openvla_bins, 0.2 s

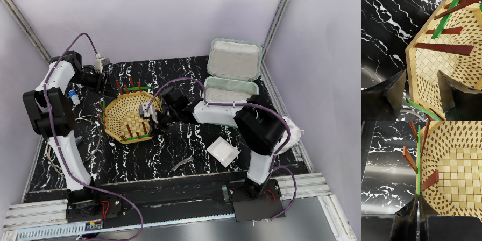R -123 53 845, -84 43 33, -21 -82 52, 2. L -305 -115 937, 69 14 71, 69 19 -70, 50. Camera 848, -1 -53 -85

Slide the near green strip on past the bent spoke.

128 128 127 128 127 129 0 130 134 135 124 127 125 146
